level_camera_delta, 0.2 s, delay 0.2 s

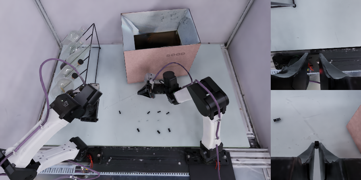R 0 893 515, -97 21 13, 13 -4 99, 8. L -210 773 319, 4 91 42, 100 0 -9, 19. Camera 954, -2 86 51, 100 3 0

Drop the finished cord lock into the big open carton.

R516455505494510495495 L530510501496482500501
